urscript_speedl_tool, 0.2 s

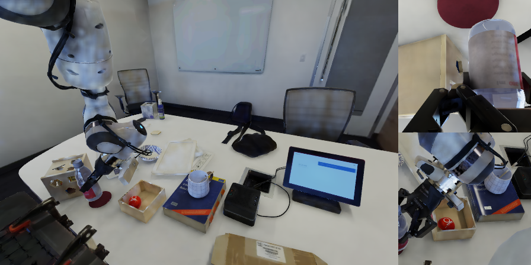R -461 477 497, -72 69 -6, 4 -5 -100, 62. Camera 594, -1 46 89, 100 3 0

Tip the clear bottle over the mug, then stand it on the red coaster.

speedl(in_tool([0.013, -0.008, 0.025, -0.02, -0.13, -0.10]), a=5)
rq_move(195)
